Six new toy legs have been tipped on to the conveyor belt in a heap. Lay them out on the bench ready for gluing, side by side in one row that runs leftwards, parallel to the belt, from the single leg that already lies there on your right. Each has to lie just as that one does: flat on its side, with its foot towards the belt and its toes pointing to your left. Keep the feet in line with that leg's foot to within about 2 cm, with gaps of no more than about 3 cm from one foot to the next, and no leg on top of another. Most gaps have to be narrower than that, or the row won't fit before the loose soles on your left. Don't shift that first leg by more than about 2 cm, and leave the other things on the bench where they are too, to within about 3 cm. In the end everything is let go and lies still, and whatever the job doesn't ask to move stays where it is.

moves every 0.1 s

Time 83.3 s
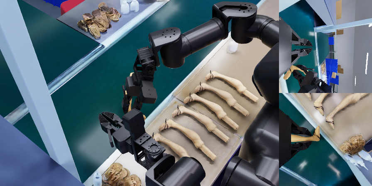C550 R485746426474595482406471484020e582674463 L465706394434522572574503567005e548742308

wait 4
R502494496499508498490
R505488492497516497490
R506485488496517497490
R506486488496517497490
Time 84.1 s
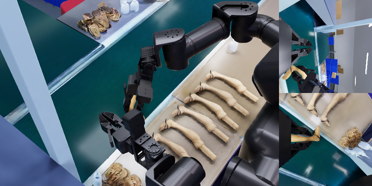C550 R487742424475595484403476507020e582673463 L465706394434522572574503567005e548742308

R506487488497518497490
R506487485497518498490
R506489485497518498490
R507491484496518498490
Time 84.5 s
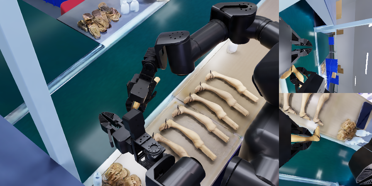C550 R490737420475596487408481535020e579673461 L465706394434522572574503567005e548742308

R508493483496517498490
R508495483496518498490
R508496482496518498490
R509497481496518498490
